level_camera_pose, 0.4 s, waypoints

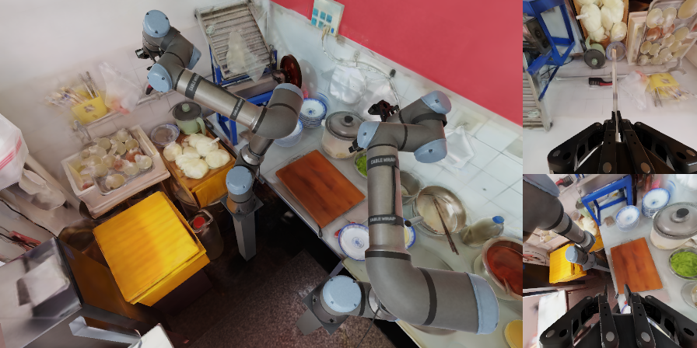R 348 750 642, -43 88 21, 86 34 38, 36. L -450 614 1025, -42 70 58, -82 -2 -57, 7. Camera 1207, 0 82 57, 100 0 0
R587688410457588521586534538036 L387653506458570558418498443007

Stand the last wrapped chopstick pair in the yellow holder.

R587688410457588521586534538035 L341653504447553566421496439000
